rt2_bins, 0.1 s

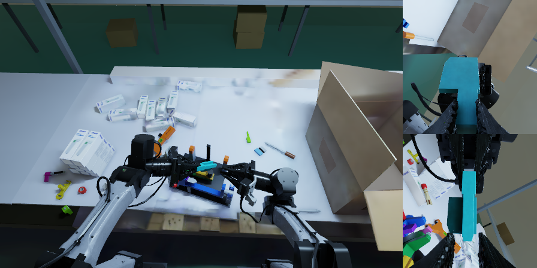R 281 -67 261, 25 97 3, 48 -15 86, 22. L 283 26 277, 21 -94 -28, 49 -15 86, 16. Camera -53 -8 872, 62 3 -78, 4 -100 -1

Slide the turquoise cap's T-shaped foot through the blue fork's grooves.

0 127 122 131 128 130 128 197 125 124 132 130 125 126 255
